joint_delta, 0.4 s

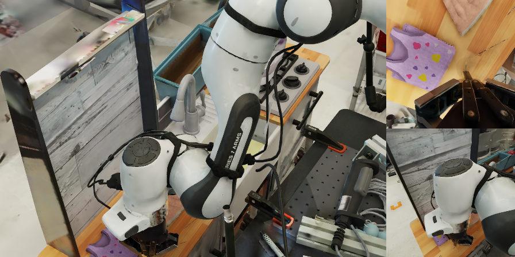R joints 8 63 21 -102 -52 155 -57, 495 312 23, 1 0 -100, -84 -55 -1, 0. Camera -5 795 1050, 45 -58 -68, -79 -62 0

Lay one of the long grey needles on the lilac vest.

R592503403580502573785499
